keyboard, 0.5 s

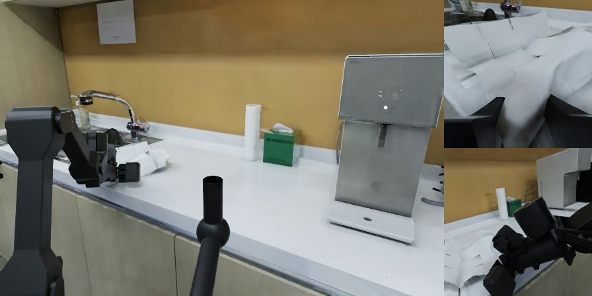R -351 366 885, -5 44 90, 100 -1 6, 36. Camera 381, 0 29 96, 100 0 0

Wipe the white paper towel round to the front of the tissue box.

> s2
